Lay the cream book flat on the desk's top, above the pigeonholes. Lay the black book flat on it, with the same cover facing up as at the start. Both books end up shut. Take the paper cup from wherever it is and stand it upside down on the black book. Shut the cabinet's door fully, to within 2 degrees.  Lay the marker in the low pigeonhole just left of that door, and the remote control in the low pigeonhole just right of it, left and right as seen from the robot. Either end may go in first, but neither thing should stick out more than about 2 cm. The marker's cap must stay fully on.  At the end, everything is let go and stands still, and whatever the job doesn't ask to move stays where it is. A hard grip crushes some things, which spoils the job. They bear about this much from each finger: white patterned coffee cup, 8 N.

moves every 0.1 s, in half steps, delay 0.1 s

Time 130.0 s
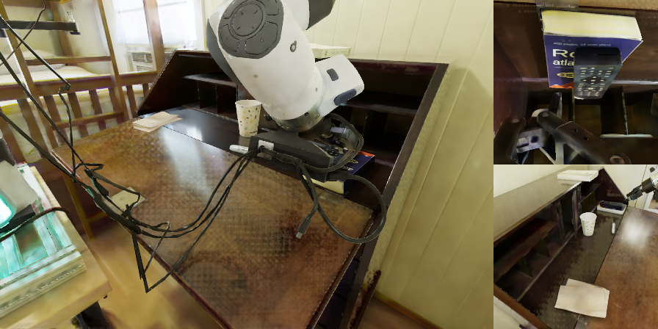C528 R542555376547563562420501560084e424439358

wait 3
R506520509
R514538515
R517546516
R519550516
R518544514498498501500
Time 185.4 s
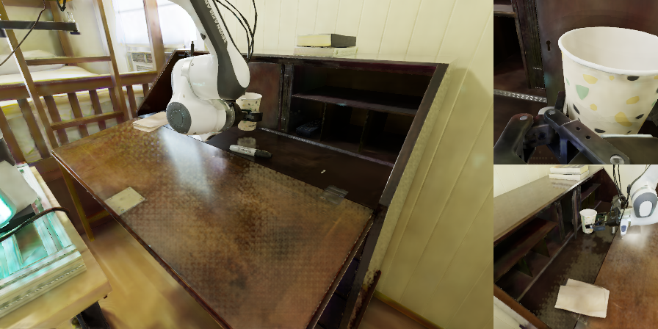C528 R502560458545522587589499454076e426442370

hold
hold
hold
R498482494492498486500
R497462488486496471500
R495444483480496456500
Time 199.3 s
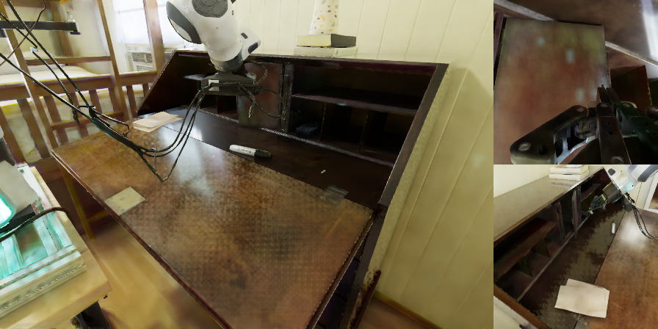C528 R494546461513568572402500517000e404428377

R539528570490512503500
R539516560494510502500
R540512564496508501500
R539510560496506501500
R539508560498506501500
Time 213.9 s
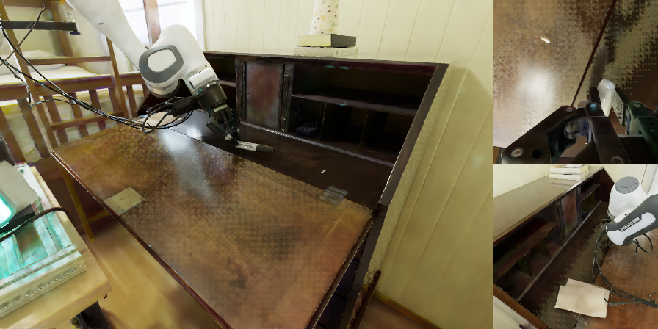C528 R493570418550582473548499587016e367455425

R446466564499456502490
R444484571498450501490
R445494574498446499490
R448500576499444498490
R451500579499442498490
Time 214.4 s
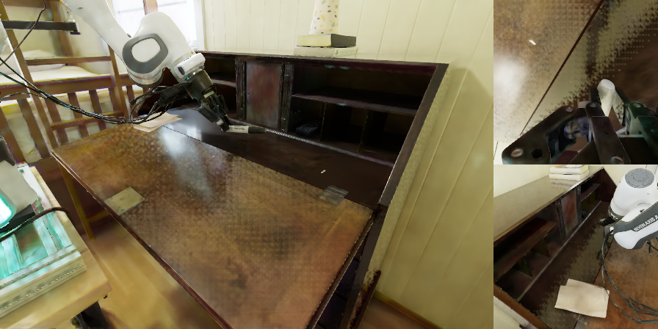C528 R485564430556582487524499597016e361446418

R451498579500442500490
R453496581502442499490
R455494582502442499490
R457494582502444499490
R457494582502444499490
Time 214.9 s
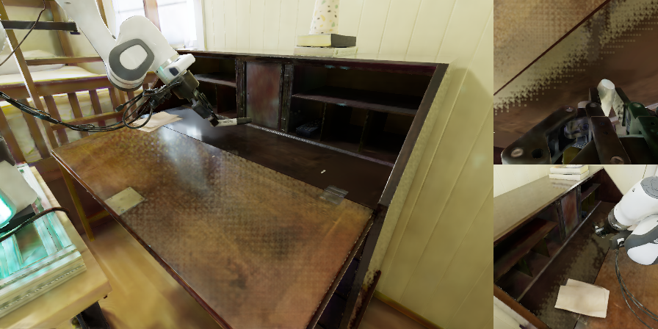C528 R473565447559581509486499599016e366438412

R457494582501444498490
R457494580501444498490
R456494578501444496490
R456496576499444496490
R455498574499444496490
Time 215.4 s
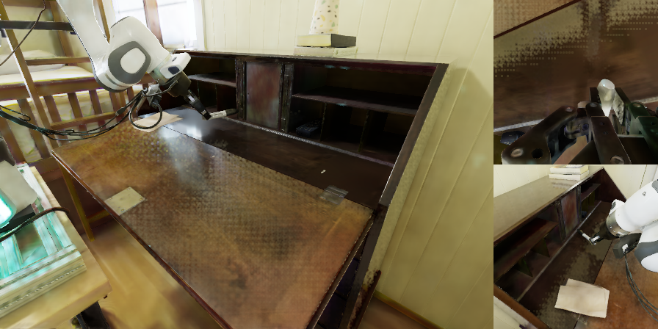C528 R464564463553579530453498588016e375434407

R455500574499444496490
R476504581499450496490
R496508588499456496490
R514510577499466496490
R538518575497478497490
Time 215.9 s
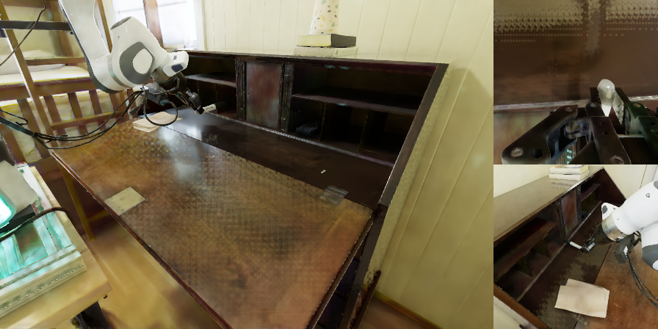C528 R457562478543578546429498570016e383434404

R556528572497488497490
R559540565493492498490
R566550570494496500490
R569556573492498500490
R565556568494500502490
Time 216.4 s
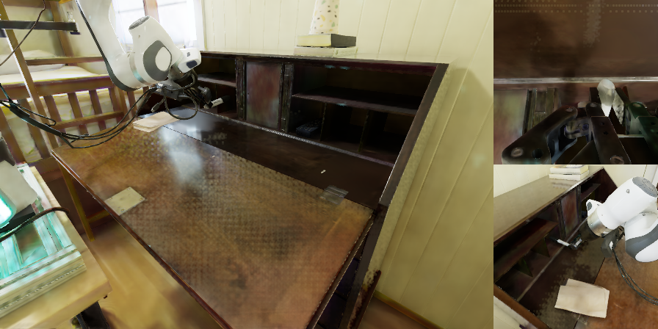C528 R464561488542577549424499565016e390437406

R568558569494502502490
R565560566495502503490
R557560559495502503490
R553558552495502503490
R545558546495502503490
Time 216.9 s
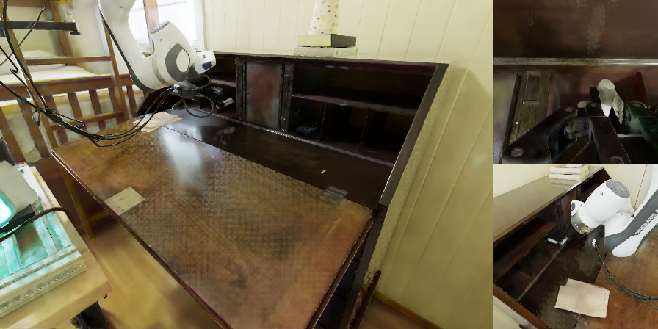C528 R475564500542577549424501565016e397444410

R539556539495502505490
R531554533497502505490
R525550522497502505490
R521550517495504505490
R518552514495504505490
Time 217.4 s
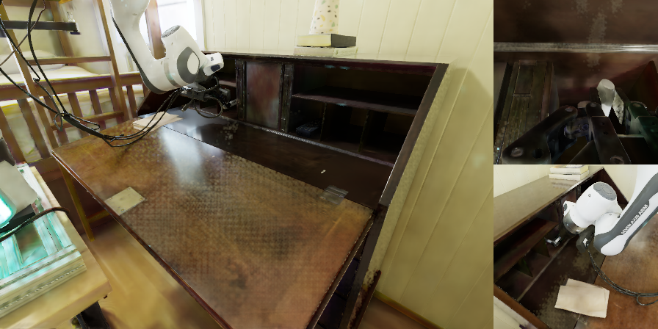C528 R480566505542576549424500565016e401449412

R517552516495502505490
R517552516495502505490
R519554516495502505490
R518552512495502503490
R513550509495502503490
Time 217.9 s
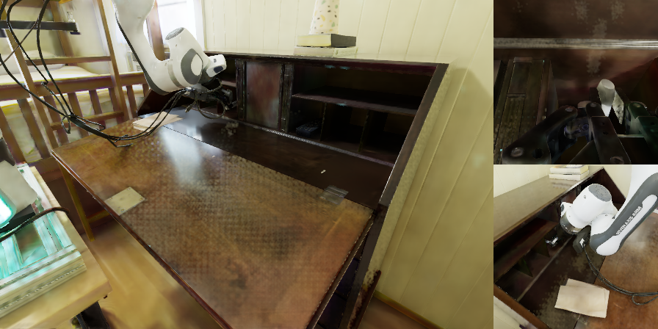C528 R482567508542576549424500565016e403451413

R509548504495502503490
R507546502495502505490
R506544500495502505490
R506536500
R507524502
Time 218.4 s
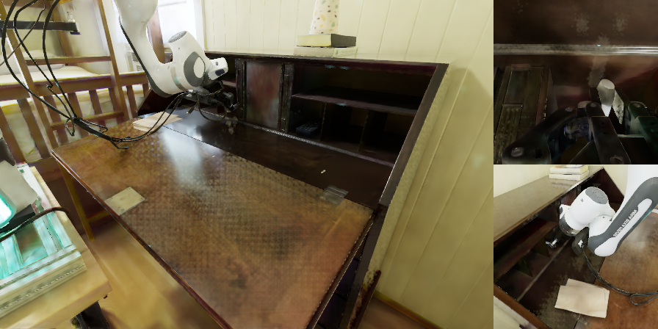C528 R483572508541578547424500565016e404454414

R503512503
hold
R496496501
R496496499
R497496497
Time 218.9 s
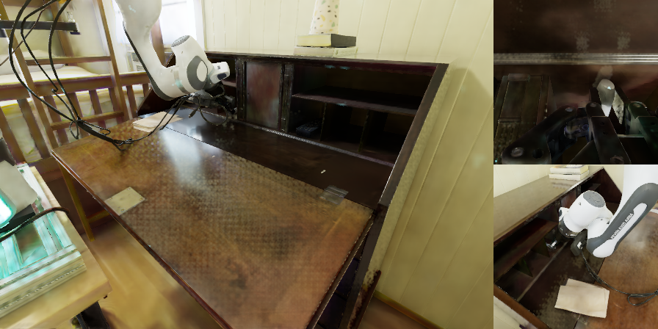C528 R483574509541578547424500565016e406456415

R497496495
R497496495
R497496495
R497496495
R497496495
R497496495
R497496495
R497498495
R497498495
R499498496
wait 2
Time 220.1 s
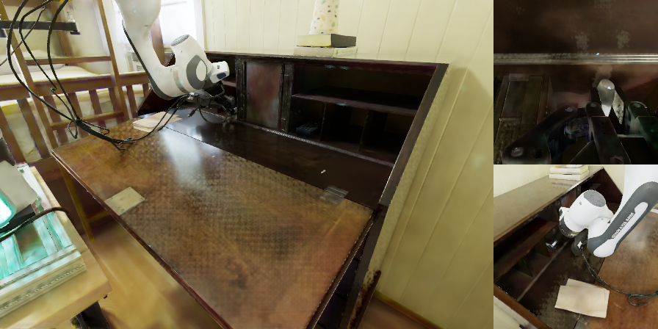C528 R483573509541578547424500565016e406455414

hold
R500502500499500498520
R500502500499500498520
R501502502499500498520
R501500502500500500512
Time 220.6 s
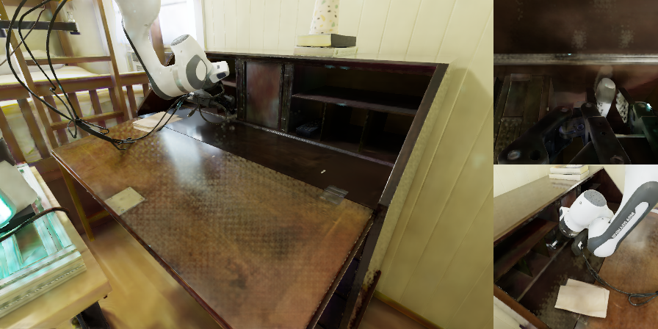C528 R483573508541578547424500565031e405455414

hold
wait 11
R486484485
R471466468
R454450450
R441436435
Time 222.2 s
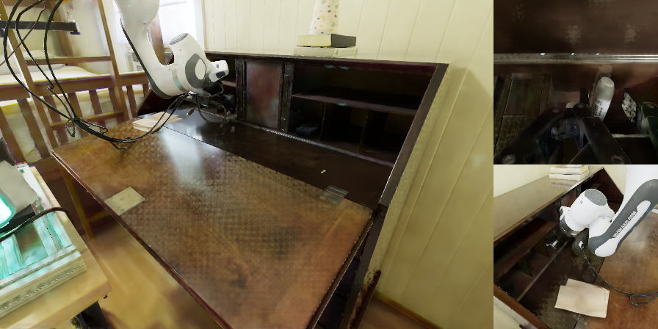C528 R482572507541579547424500565035e404453413

R433432427501500498540
R429434419502500499540
R432442421502502499540
R432446421504502501539
R434446422504502501531
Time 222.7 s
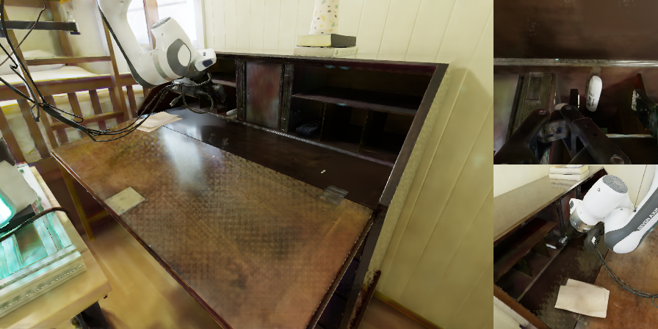C528 R471561495541579545424501566062e394440407

R437448426504500499522
R451458440504500499515
R457462447503498497507
R464466456
R470468458505498497500
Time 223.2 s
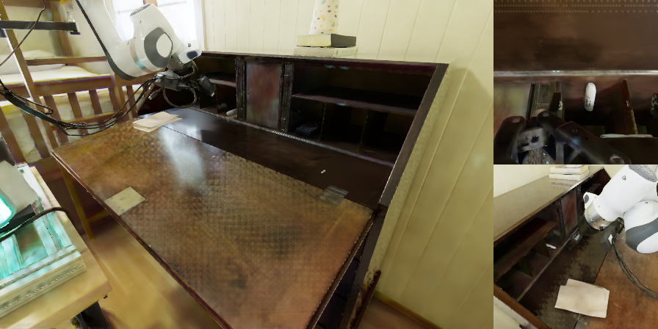C528 R462555486540580545425500567084e387432400

R474468465505498497500
R480470470505496495500
R483472475503496495500
R486474479503496495500
R487476481503498495500
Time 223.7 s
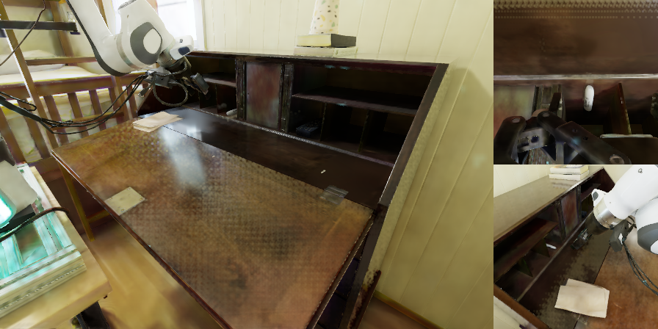C528 R458553481540580545425500566084e384428396

R489478480503498495500
R489478482503498495500
R494482485503498495500
R499482490503496495500
R502484493505496495500
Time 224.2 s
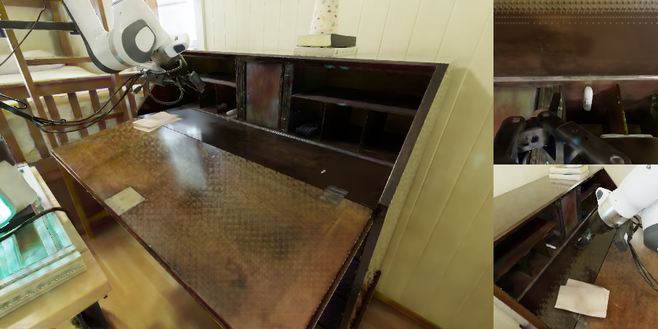C528 R456551479540580545425500567084e381426393

R505484495505498495500
R505486495505498495500
R505486497505498495500
R503488497
R501492498
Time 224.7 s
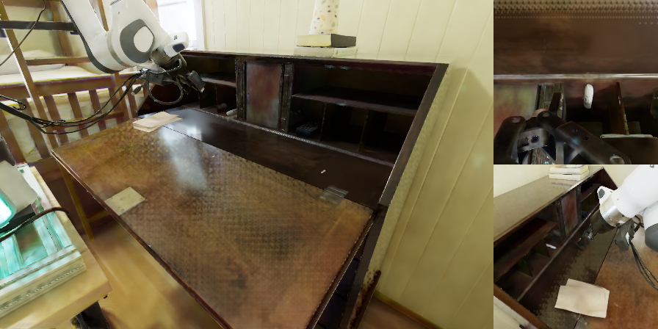C528 R456550478541579546425500566084e381426393

R500494500
hold
hold
hold
hold
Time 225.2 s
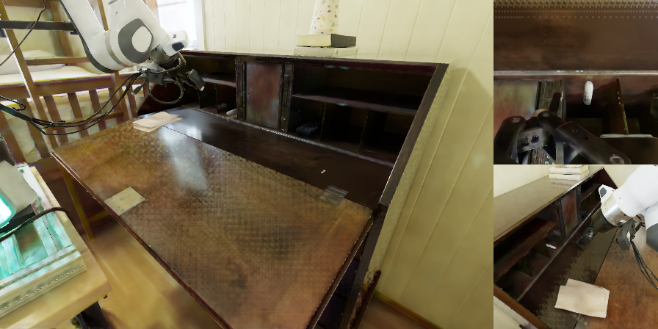C528 R456549478541578547425500566084e381426392

hold
hold
hold
hold
hold
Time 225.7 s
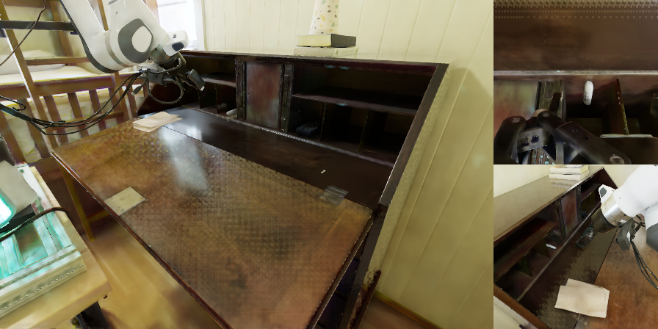C528 R456549478541578547425500566084e381426392

hold
hold
hold
hold
hold
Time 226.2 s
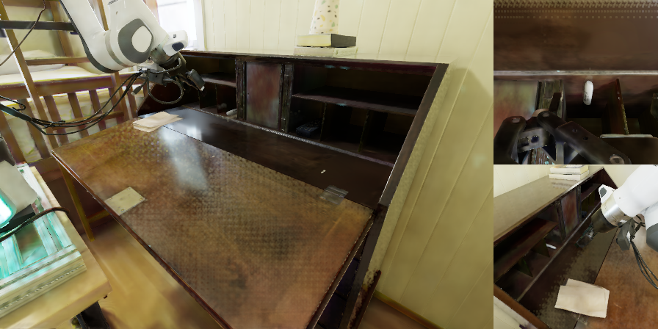C528 R456549478541578547425500566084e381426392

done
